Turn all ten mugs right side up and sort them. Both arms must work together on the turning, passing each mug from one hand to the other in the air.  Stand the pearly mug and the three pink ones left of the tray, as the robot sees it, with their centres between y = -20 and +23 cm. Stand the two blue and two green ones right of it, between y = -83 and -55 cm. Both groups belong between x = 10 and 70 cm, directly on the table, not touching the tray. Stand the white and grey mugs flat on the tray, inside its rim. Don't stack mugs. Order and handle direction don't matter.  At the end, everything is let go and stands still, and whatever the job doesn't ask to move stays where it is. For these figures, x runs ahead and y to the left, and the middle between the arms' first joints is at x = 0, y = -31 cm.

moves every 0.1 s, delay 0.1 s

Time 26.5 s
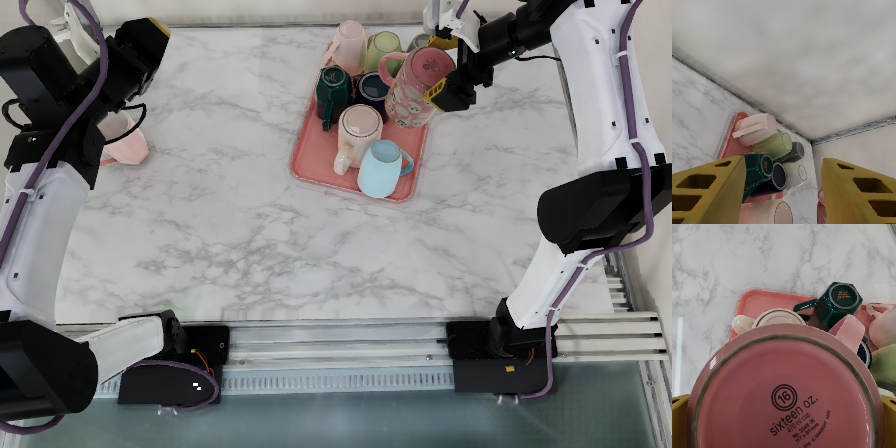C572 R533631352429569510513498599085 L439618359545519587553416491037

R452427479464515538490 L544433439525525472500
R454429478455517536490 L542442432523526475500
R456432479448519534490 L541449428521527477500
R461408471459519536490 L543458430517527479500
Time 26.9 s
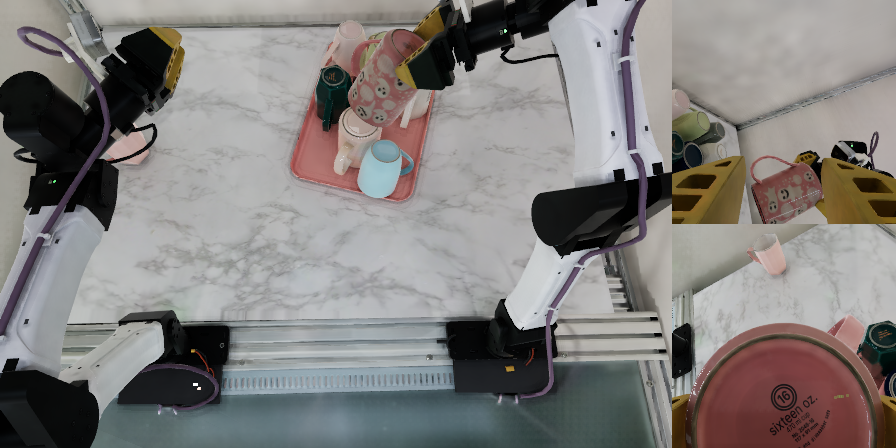C572 R522617348415552505530541586085 L450607345562492578524407471037

R465382462473519538490 L545465434515527481500
R467392464479520538490 L544474442512525485500
R465407470481520539490 L540481449510522489500
R463446484479516533490 L530484460509516492500
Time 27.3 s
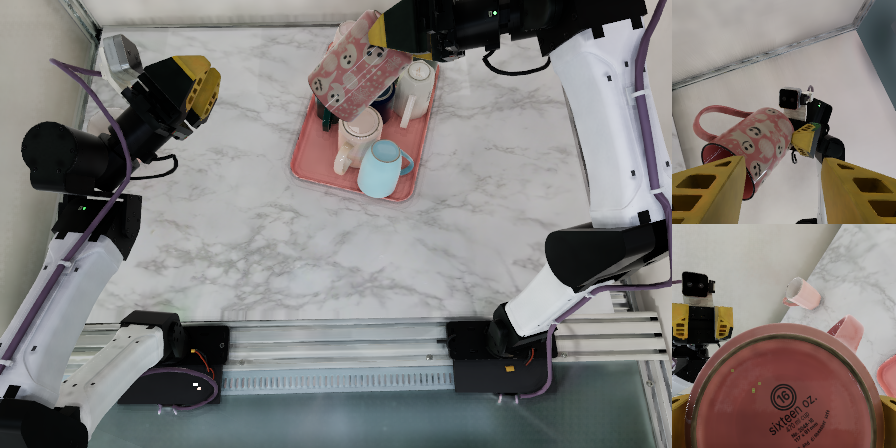C572 R512602341408536513537577552085 L465602331576476560499407464037

R462481502476514526490 L523485468509512495500
R470496513483511518490 L512486475509507496500
R481491515494508512490 L506488480509504497500
R492472511507505511490 L502489484509502498500
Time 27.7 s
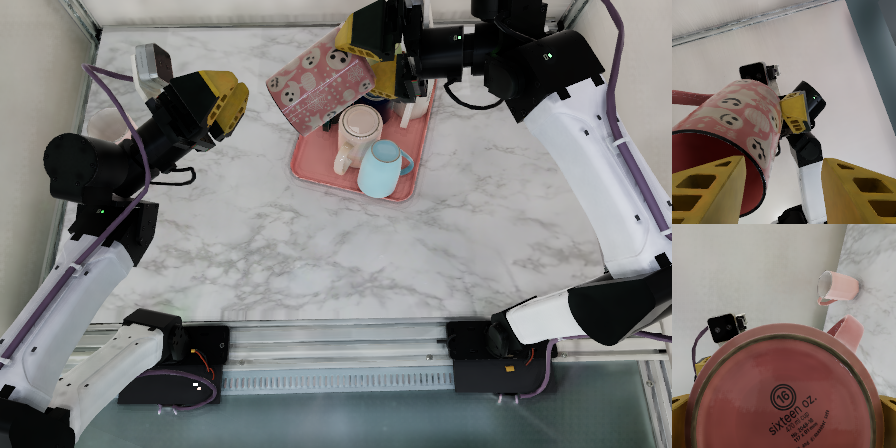C572 R502607337405528515530594515085 L473601325582473551491407465037

R495464508514502510490 L500489485508502498500
R495466505515500509490 L499489486508501498500
R496468504515500508490 L499489486508501498500
R496469503516499508490 L499489486509501498500
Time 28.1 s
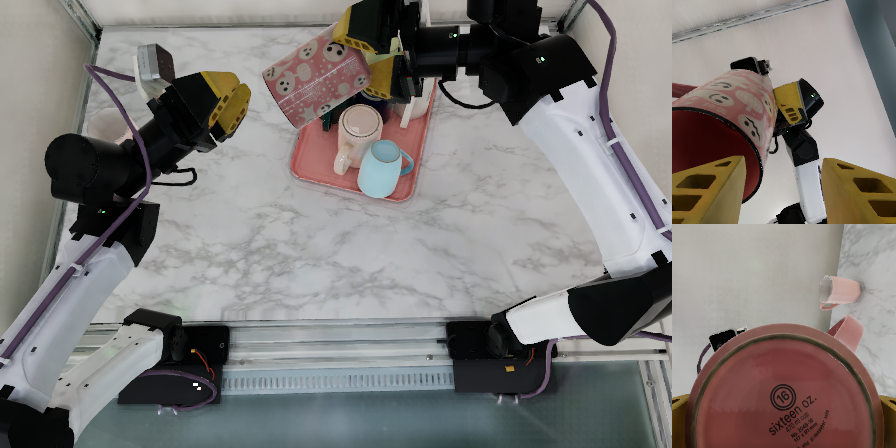C572 R502606339405527518529595510085 L473600325582473550491407465037

R496469503516499508490 L499490487508501498500
R496470503516499507490 L499492490507501498500
R497473502514499506490 L500494493505501499500
R497476501513499506490 L500496496
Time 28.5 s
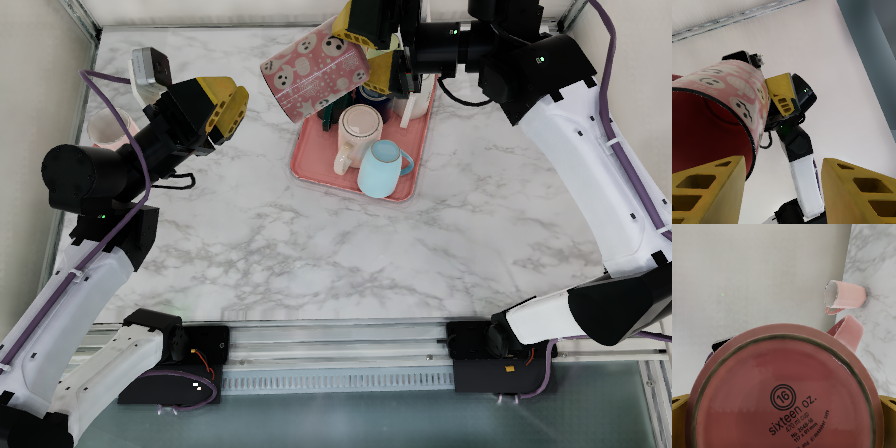C572 R501604339405524519526596513085 L473598322582469548489409459037

R498479500511499505490 L501499498
R499482500509500504490
R500486499507500503490
R501490498505500502490 L501502500
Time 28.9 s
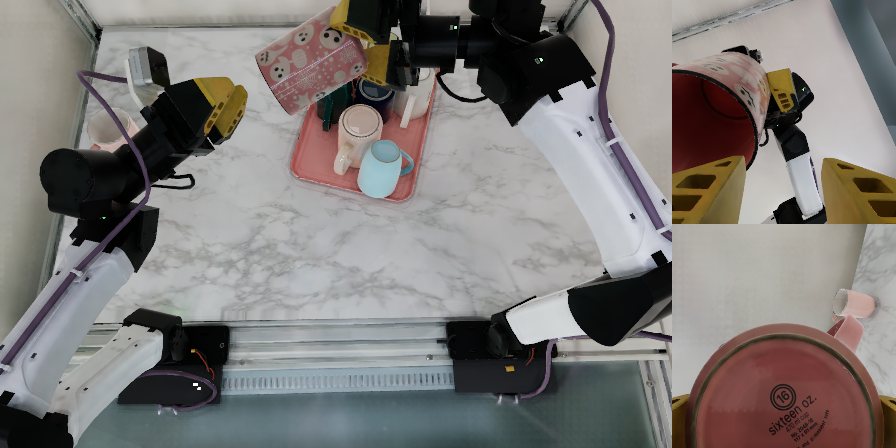C572 R500601340404520520523595520085 L473597321582467547488410457037

R501493497503500501490 L500502500
R501496497 L500502501
R501499498 L500502501
hold
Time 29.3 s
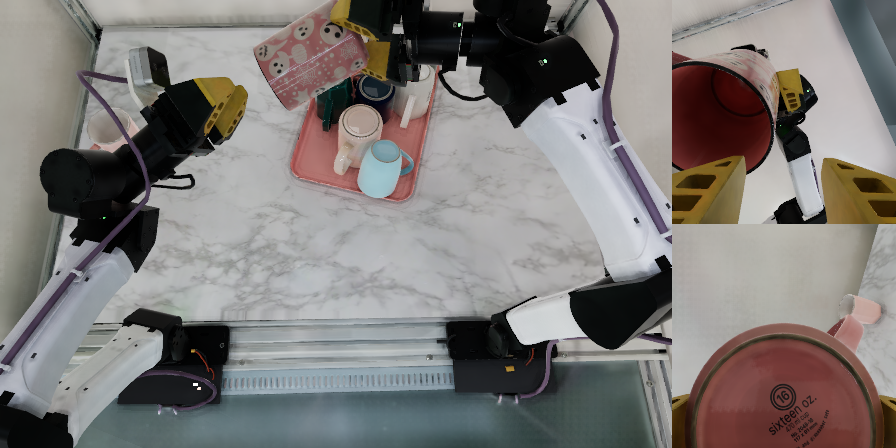C572 R500598340404517520522595523085 L473597321582467547488410457037

R500503500
R500503500
R500503500 L500501501
R500502500
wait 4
L508495508500498499500
L517490515501497499500
L528487522502497499500
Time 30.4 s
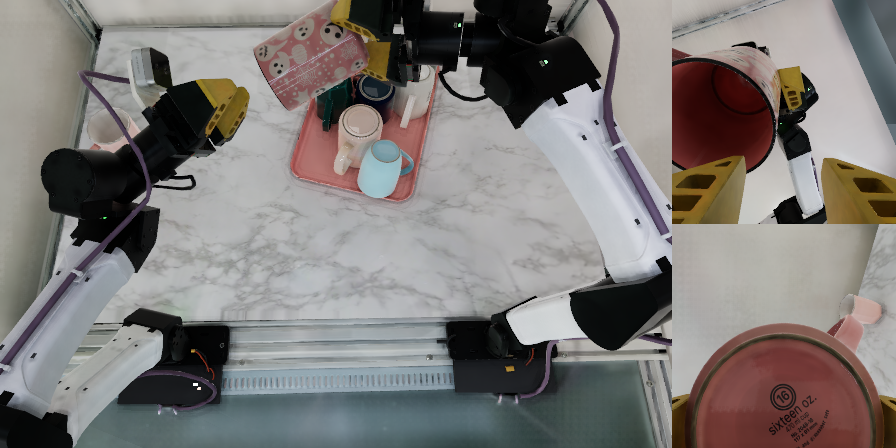C572 R500598340404517520522595523084 L474597321583467545488410458037

L532484530503496499500
L526488527502495499500
L519493522502495499500
L509494516502495499500
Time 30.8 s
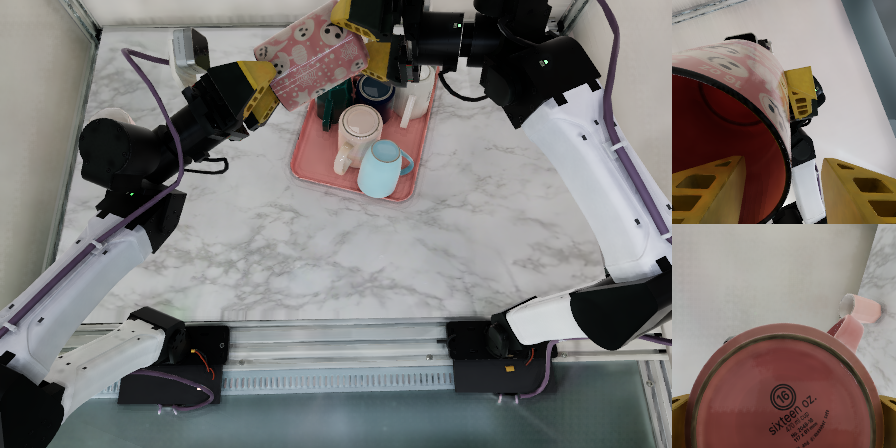C572 R500599339404517520522595523084 L485596326584468543487410459037

L503492512503495499500
L500490510503495499500
L499488508504495499500
L500489508503496499462
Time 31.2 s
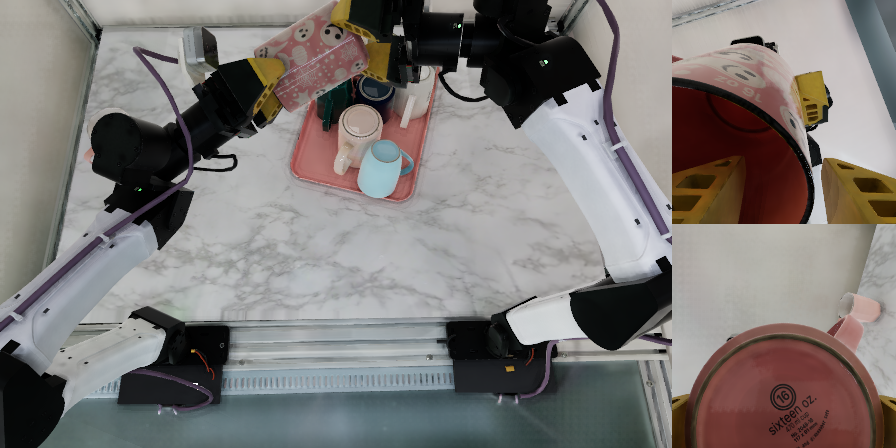C572 R500599339404518520522595523084 L487597327584469544487409460037

L500490508503496499462
L500492507502497499484
R500498502508499500490 L500498508496499498494
R499497501509498499490 L500499507496499497495
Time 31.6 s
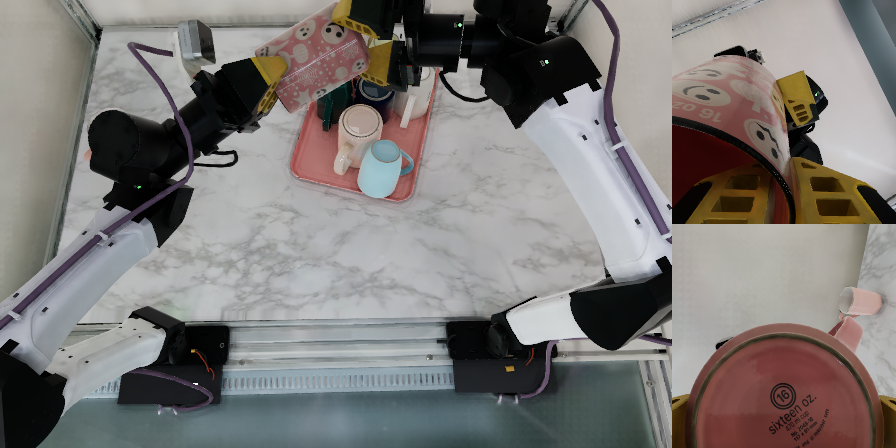C572 R501599339404519520522597514085 L487595328584467544490412453006

R498497500509498499490 L499499506496499497495
R497497499509498499514 L498499505496499497495
R497497499509498499509 L498499504496499497495
R497497499509498500508 L498499504496499497495
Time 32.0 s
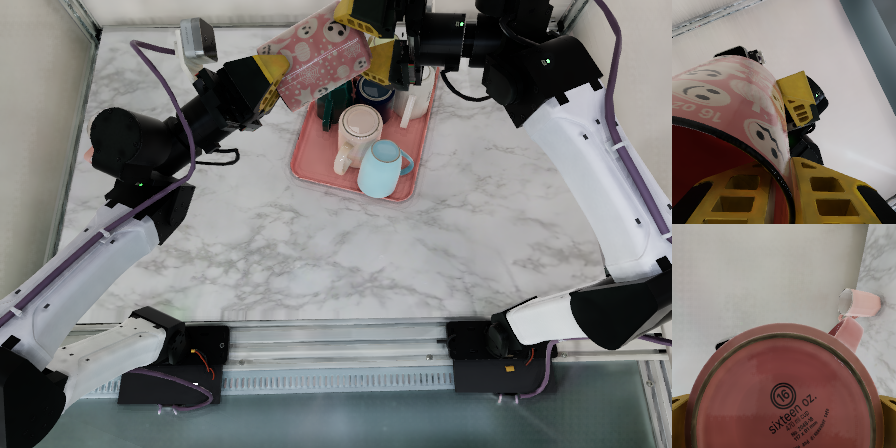C572 R501599340404518521522596518088 L487595329583467545488411455006

L499500498
R500500500495500502500 L501501495504501503495
R500501500493500502500 L502502494505501504495
R502501499493500501500 L498498488506502503495
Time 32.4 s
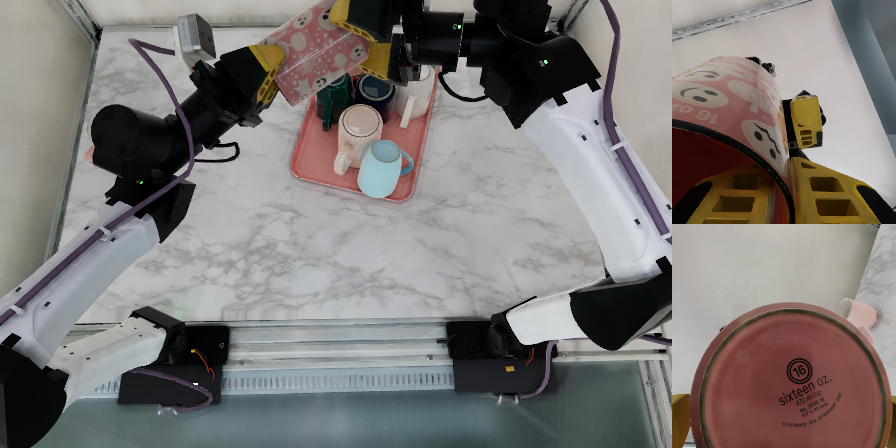C572 R500599340404517521523593528093 L486594331581466548485409460006

R504501498493499500500 L494495482508502502495
R514505499493500497500 L485499477507503503495
R523509501493500493500 L477504472506504504495
R530520507495504485500 L472515475500503509495
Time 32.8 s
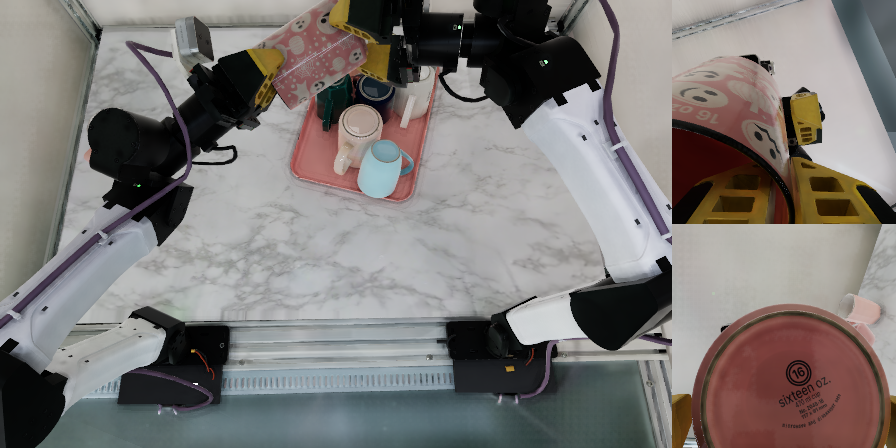C572 R501599338403518518522593528093 L485594329582466547486410459006

R535532515496508478500 L472524480495502514495
R528558519493510470500 L469534483489502520495
R521587524487513463500 L466536481488503524495
R517605528484516459500 L460536480488504527495
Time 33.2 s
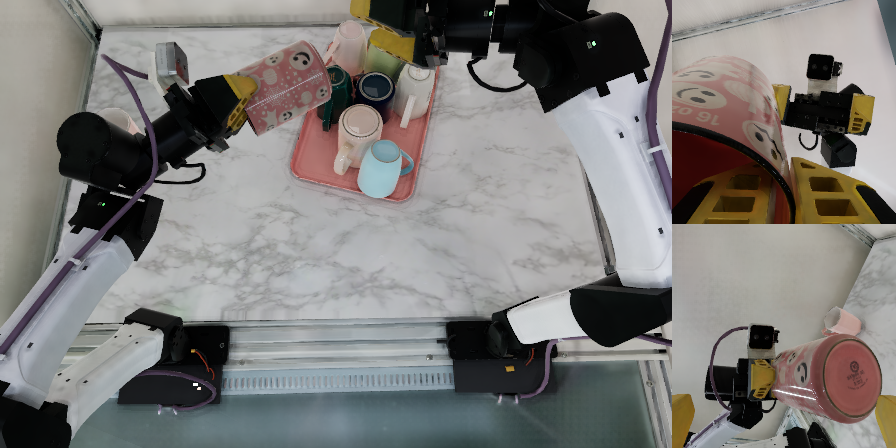C572 R507593339406524524532585542093 L474607328584488553501403476005

R518610527484517457500 L457534481488504528495
R519604520486516456500 L456526478491505530495
R522598518488515456500 L457523474493506530495
R524595517489516455500 L459528476491508531495
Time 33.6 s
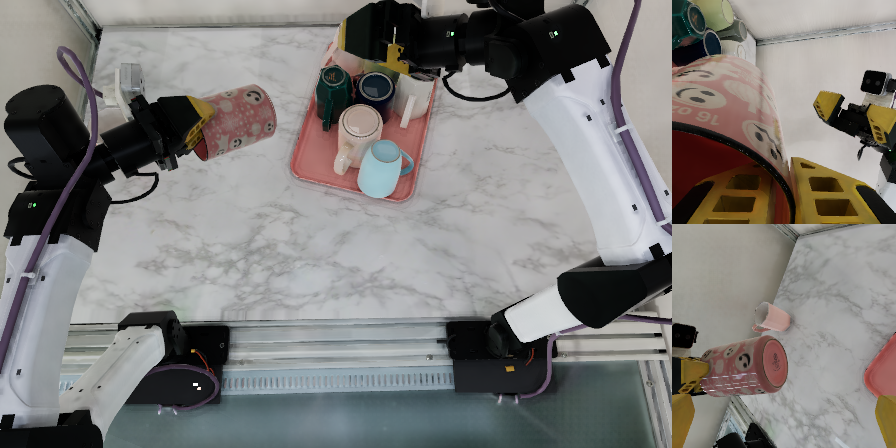C572 R507613345420550534560570538093 L456621329577525559530405501005

R526594516489516455500 L459534479489508530495
R528593514490516455500 L457538482487507530495
R531591512491516455500 L454537485487506530495
R532589511491516456500 L453535488487505530495
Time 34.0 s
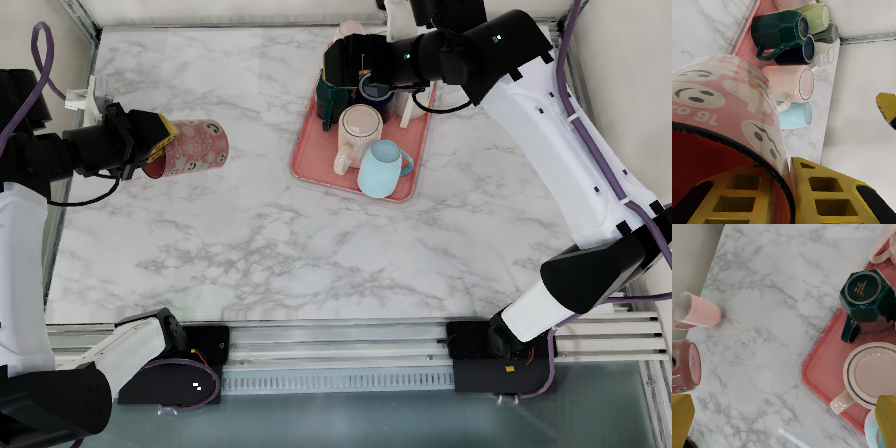C572 R506629350442570541581547534093 L440635327562559551559421519005

R532589508491516456500 L452532491487504529495
R531590506490514459500 L451532493487503529495
R530588504489513463500 L448532494486501529495
R532580500488511468500 L447532496485499529495
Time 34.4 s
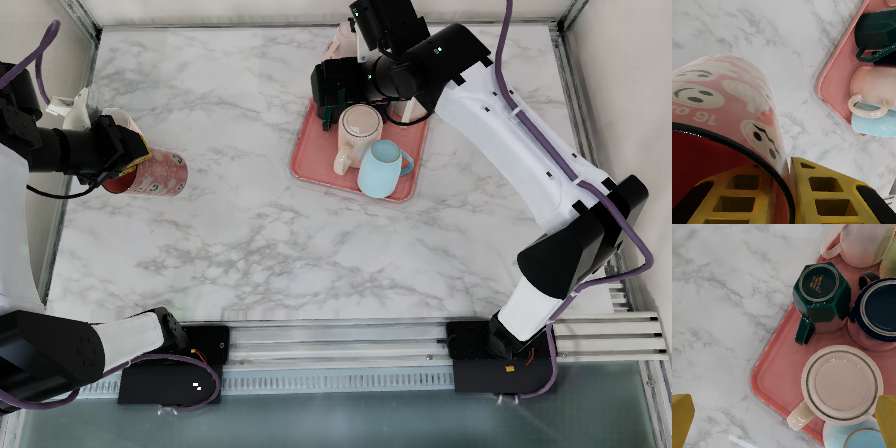C572 R504644354465580548593524529093 L423649325539584537580449533005

R531573498488510473500 L445532497485498529495
R530560496489509478500 L448530498485497527495
R529551494489508481500 L449528499486497526495
R528545493489507483500 L457523502490498522495
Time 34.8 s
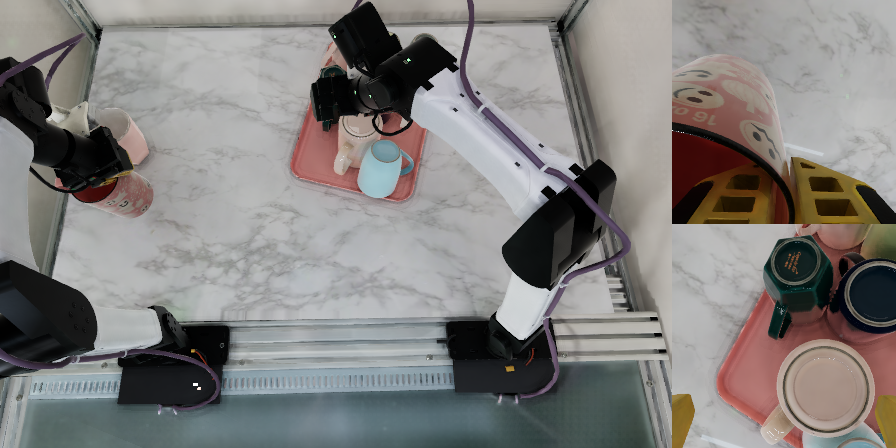C572 R505653355476585547596513526093 L409662323514598518589480542005

R528543492489507483500 L464519506494498518495
R528544491489507483500 L476519508499499512496
R528544491488507483500 L484522507501500508495
R528544491488507484500 L491526503501500504495
